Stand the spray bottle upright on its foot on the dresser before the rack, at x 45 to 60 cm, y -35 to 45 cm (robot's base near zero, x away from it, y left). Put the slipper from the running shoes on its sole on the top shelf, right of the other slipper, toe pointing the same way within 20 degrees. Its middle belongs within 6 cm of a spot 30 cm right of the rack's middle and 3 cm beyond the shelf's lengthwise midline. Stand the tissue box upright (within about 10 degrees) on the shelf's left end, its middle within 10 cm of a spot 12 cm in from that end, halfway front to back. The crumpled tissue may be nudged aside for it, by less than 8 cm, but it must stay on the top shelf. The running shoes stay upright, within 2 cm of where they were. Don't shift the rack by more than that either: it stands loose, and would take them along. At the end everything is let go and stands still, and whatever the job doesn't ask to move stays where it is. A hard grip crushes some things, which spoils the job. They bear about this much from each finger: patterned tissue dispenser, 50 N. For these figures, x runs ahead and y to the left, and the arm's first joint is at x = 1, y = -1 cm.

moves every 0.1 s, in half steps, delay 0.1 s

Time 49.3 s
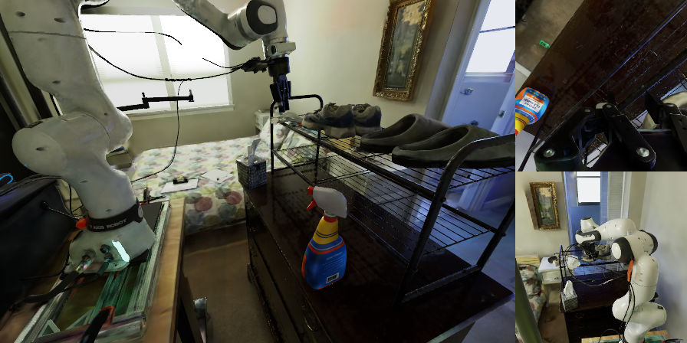C526 R527537450513599493547500588040e426453379

R439538553491510490500
R449532546493506491500
R449536551494506489500
R450542553494508489500
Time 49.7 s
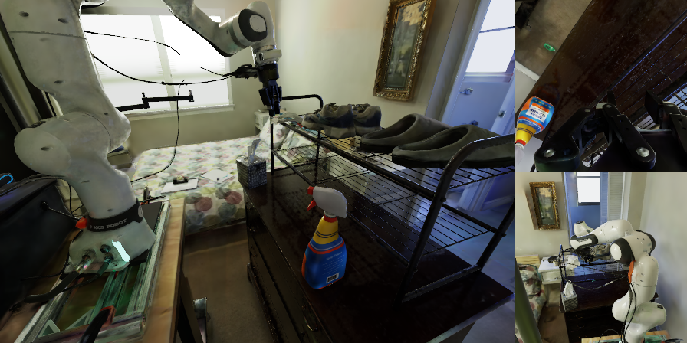C526 R519541456515598489551502586040e425453381

R445550560494510489500
R456544555497508490500
R455548557497508490500
R456552560496508490500
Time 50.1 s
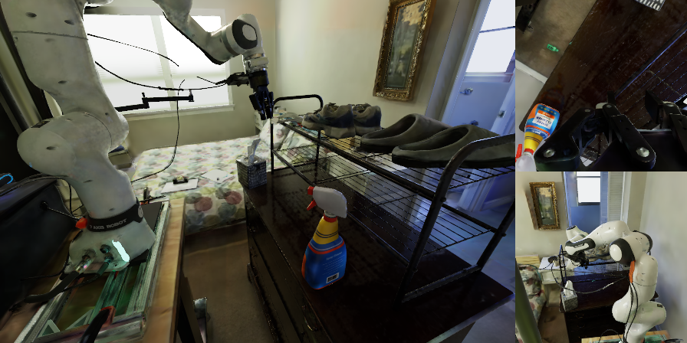C526 R511546462518597484556504583040e425454383

R449558568494510489500
R456550560495506491500
R454552561495508491500
R453550563495508491500
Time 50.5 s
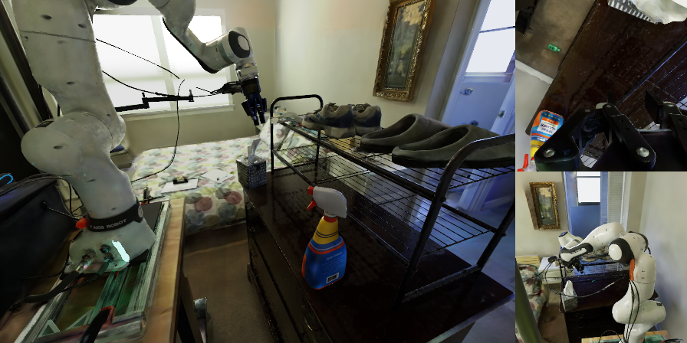C526 R504553469521596480560504580040e429455385

R448554569496510490500
R456544564497508492500
R456544566497508492500
R455546568495510491500
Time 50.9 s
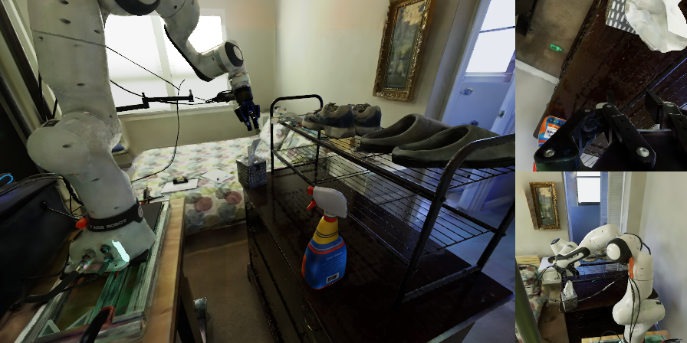C526 R497560476524594475564504577040e433458390

R450552575495510491500
R458544567497508492500
R457548569497508492500
R456550571497510492500
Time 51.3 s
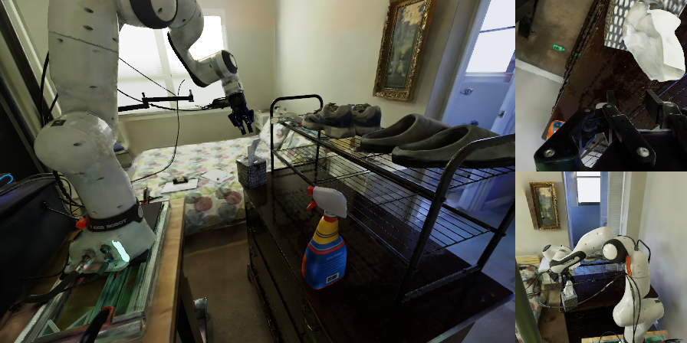C526 R489565483527592470568504573040e437462396

R449554577495512491500
R458548567496508494500
R464562561495510491500
R470574553494514489500
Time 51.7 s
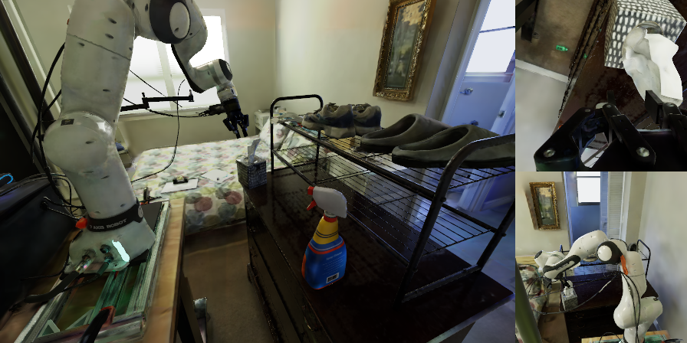C526 R483572489529589465572504569040e440468404

R471584549492516488500
R476572544493512491500
R486568533493510491500
R497558523495510491500
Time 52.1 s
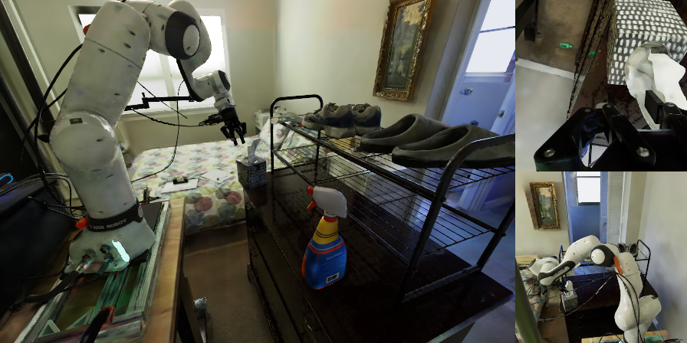C526 R479582493531586458577503564040e442475412

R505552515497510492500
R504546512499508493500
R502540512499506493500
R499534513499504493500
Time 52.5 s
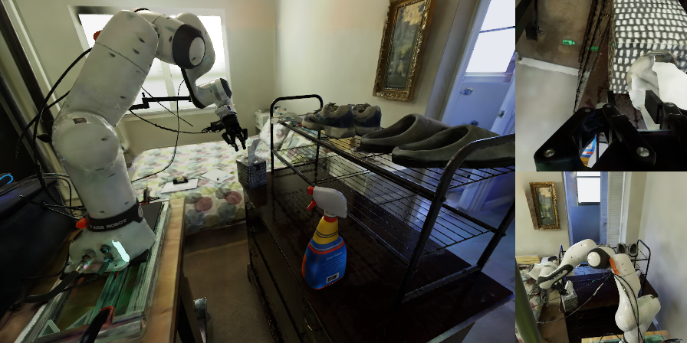C526 R480588492531583454581502559040e443479417

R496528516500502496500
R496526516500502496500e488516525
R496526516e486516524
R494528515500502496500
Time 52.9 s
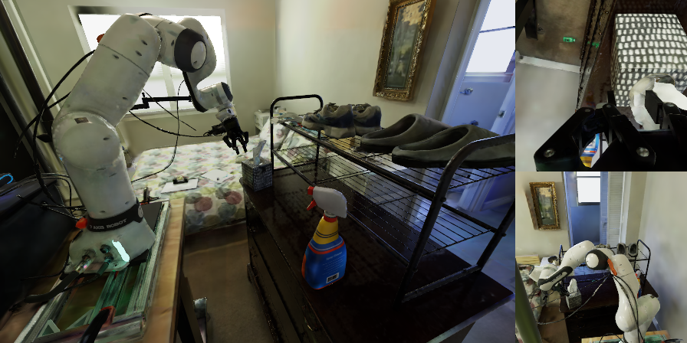C526 R481592491533581451582501557040e443482419

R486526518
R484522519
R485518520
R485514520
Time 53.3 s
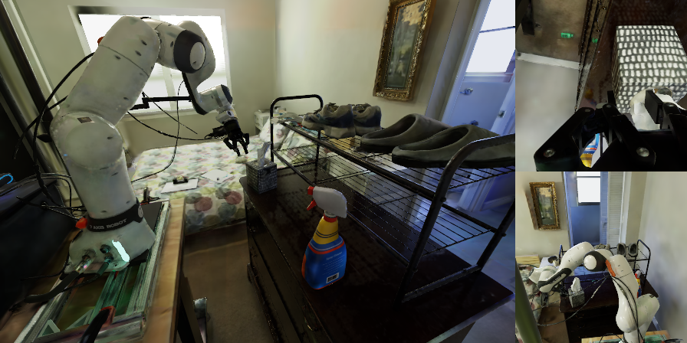C526 R482593490534579450583500556040e442482421

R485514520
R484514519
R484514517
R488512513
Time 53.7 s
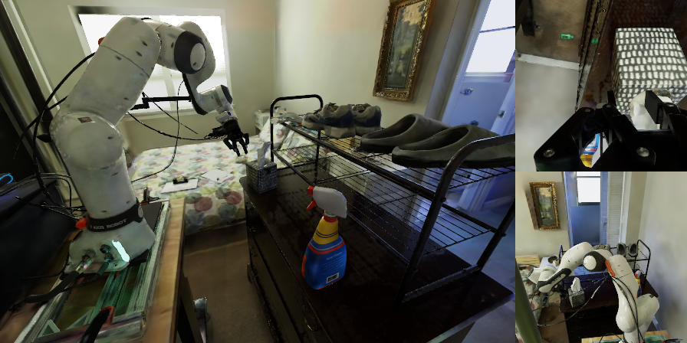C526 R481594491534580450583500556040e442483421

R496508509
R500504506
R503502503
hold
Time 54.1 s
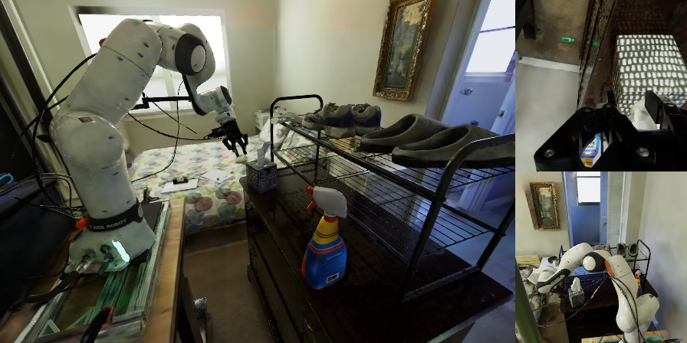C526 R480595493533580451583500556040e442484422

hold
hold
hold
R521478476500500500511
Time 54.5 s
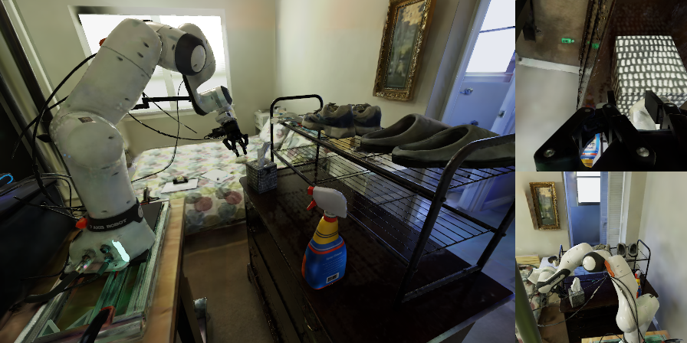C526 R480595493533581451583500556040e442484422

R542456455500502500511
R555458438500502500509
R560466427
R545496428
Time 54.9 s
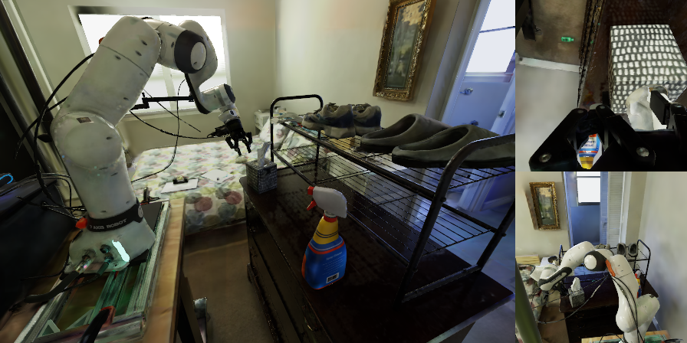C526 R486592490532581451584499554051e443482420

R529522434
R518538440497494501500e494478483
R516544446498494499500e492482488
R516540450498494499500
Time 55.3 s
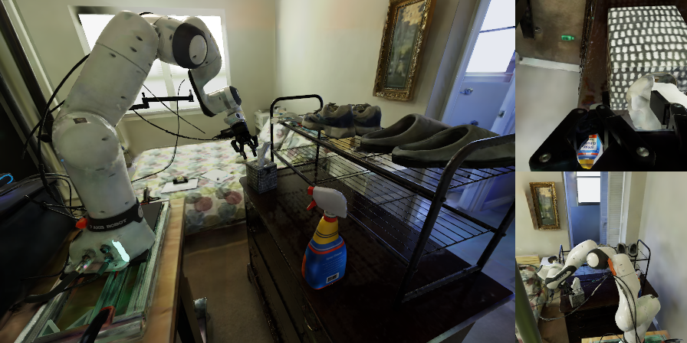C526 R492597483531581451585500553051e445480416

R511530457498494499500
R509520463498494499500
R504508474499494497500
R505506476499494497500
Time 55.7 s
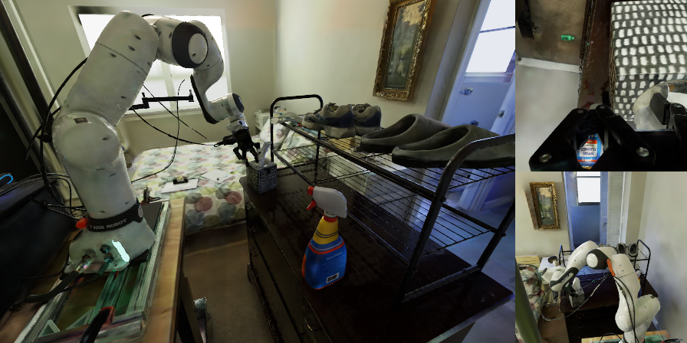C526 R494603478530582451585501553051e446481416

R505506478499494497500
R507508477499494497500
R509508478497494497500e488488497
R509510478497494497500e488488497
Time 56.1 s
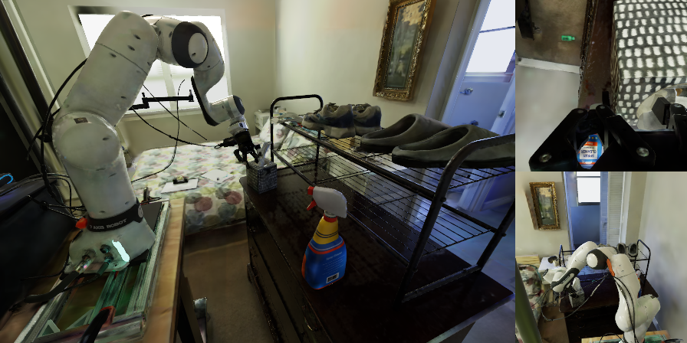C526 R495605476530582451585501553051e446481416

R508510480497494497500
R501506481499494497500
R500502485498494499500
R498498488498494499500
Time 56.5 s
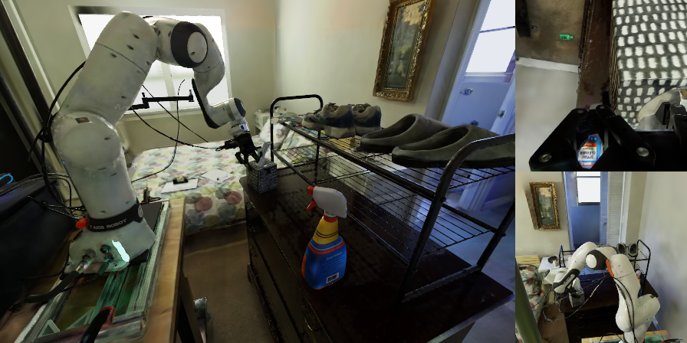C526 R496607475531581451585500553051e446481416

R498496488498494499500
R497494490498494499500
R497494490498494499500
R497494490498494499500
R499492491499494497500
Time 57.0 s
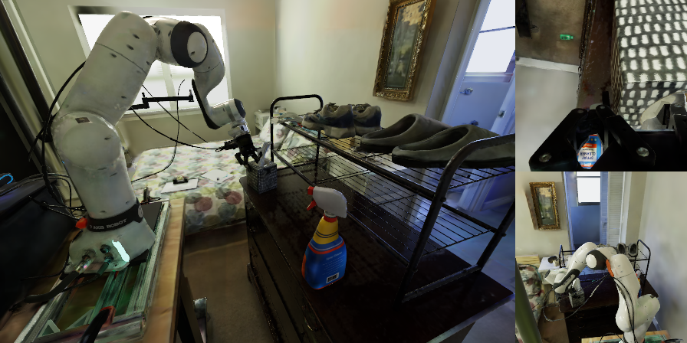C526 R496608474531581451584501554051e446481416

R502490494
R503492497
R503494499
hold
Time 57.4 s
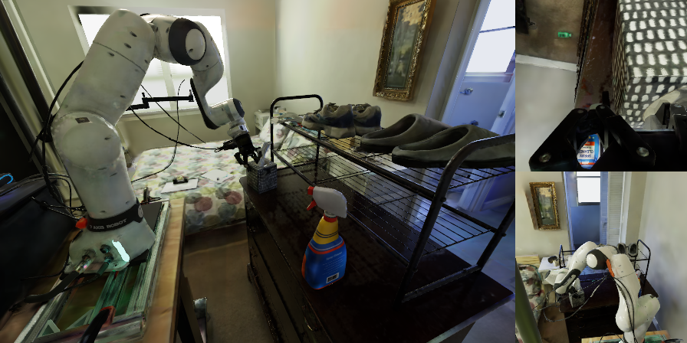C526 R496607473533581451583500555051e445480416

hold
hold
hold
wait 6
R499502502500500500460
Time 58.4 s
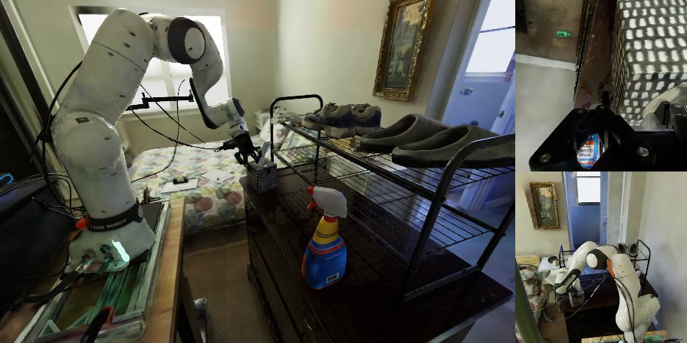C526 R496607473533581451583500556051e445479415

R499502502500500500460
R499502502500500500460
R500502500500500500461
R502502501500502500470
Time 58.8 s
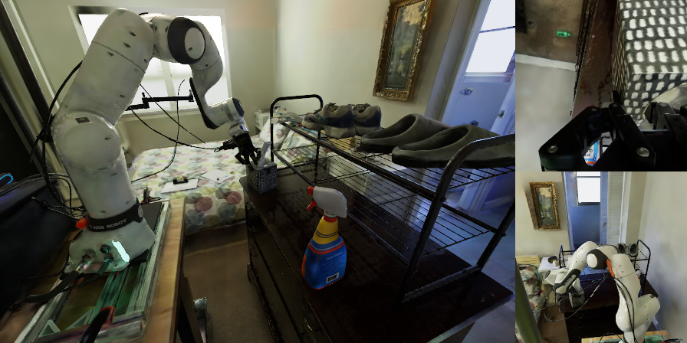C526 R496607473533581451583500556027e445479415

R502504501500502500474
R502502501500502500474
R502502501500502500474
hold
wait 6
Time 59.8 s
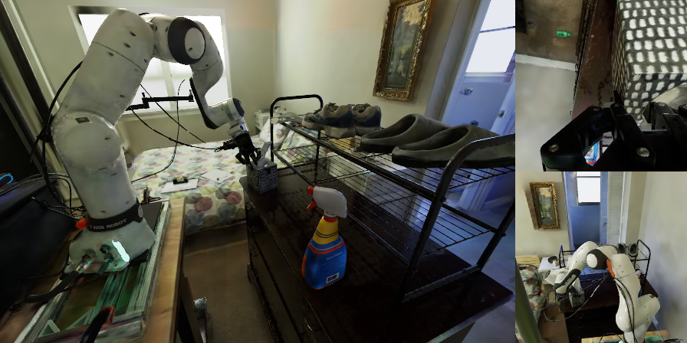C526 R496607473533581451583500556026e445479415

hold
R496468498499486502490
R495434496499470502490
R494402493499456502490
R490372487500446500490
R488356478501442498490
R485350468501440498490
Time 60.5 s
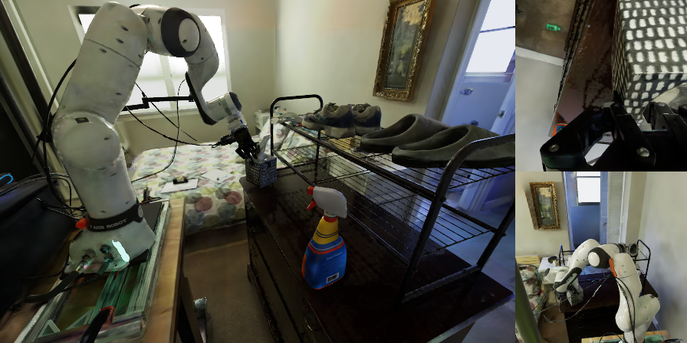C526 R497598476540581457573501569026e441474411

R484354461501440498490
R483358456499440497490
R485360457499440497490
R485360457497440497490
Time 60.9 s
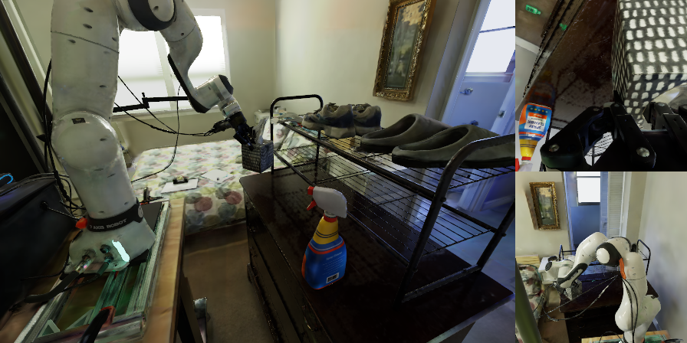C526 R497579476549582470552500586026e431461400

R488358461497440497490
R488356461497442497490
R491350464499444497490
R495346465499444497490
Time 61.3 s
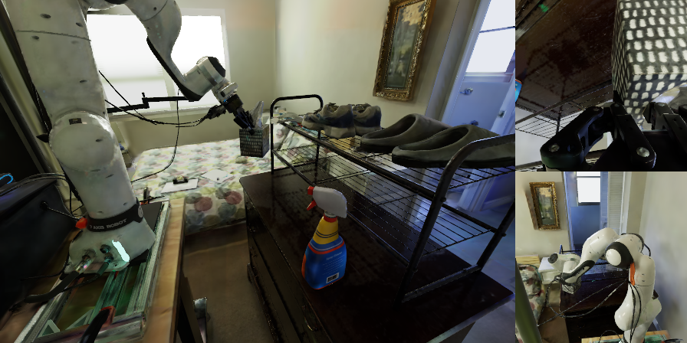C526 R498560475556582485526499597026e419453387

R502344468499444497490
R508344471497446497490
R509346473497446497490
R508348480497448497490
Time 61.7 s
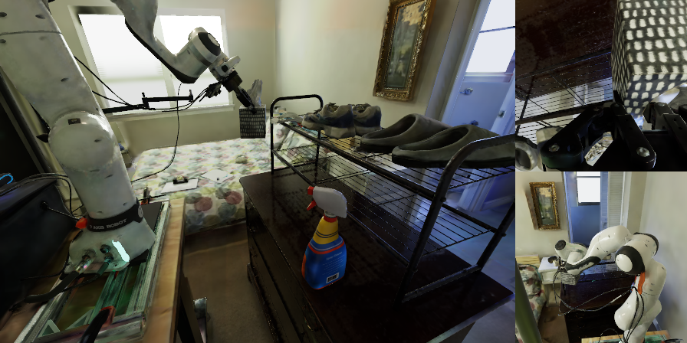C526 R501538475558582501500499600026e407450376

R506350485499448497490
R507350492499448497490
R502392496499460497490
R495436496499474497490
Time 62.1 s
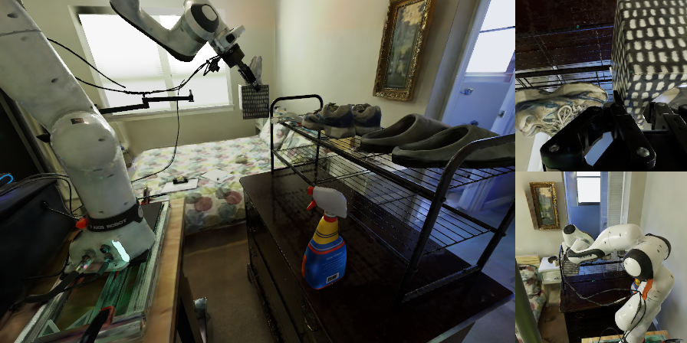C526 R505516473557581514477499597026e400449368

R486476497498486499490
R483496500498490499490
R484498498500492500490
R486498497500494500490
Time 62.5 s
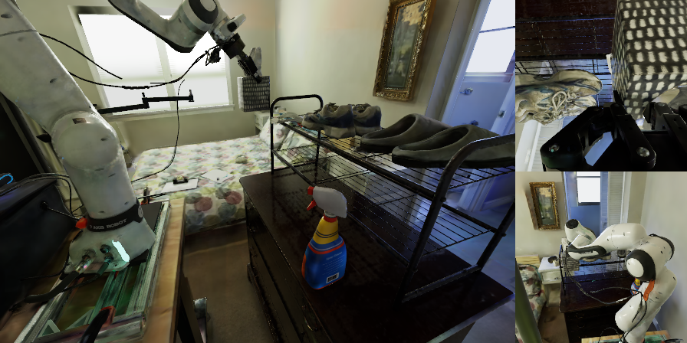C526 R505511474556581517471500596026e399449366

R489498495
R490498492
R492498493
R494498493
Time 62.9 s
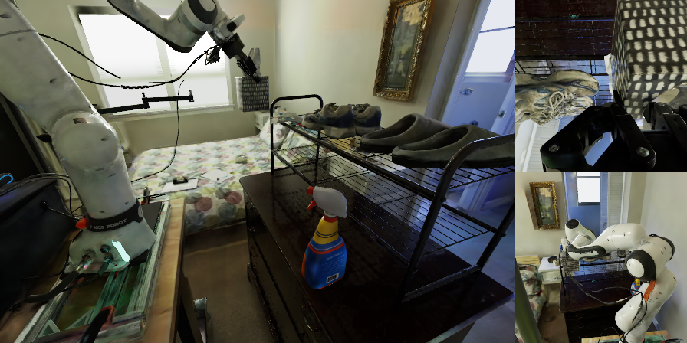C526 R504511474556581518469500595026e399449365

R496498494
hold
hold
hold
